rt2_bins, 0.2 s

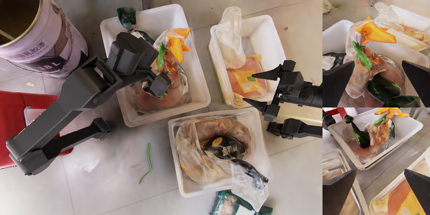R 152 -128 287, 32 69 -65, 91 -42 1, 86. L 230 194 286, 50 -57 -66, -71 -70 7, 86. Camera 38 197 723, 11 -4 -99, 0 -100 4

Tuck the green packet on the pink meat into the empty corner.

0 128 128 128 128 128 128 0 124 127 127 123 142 139 0
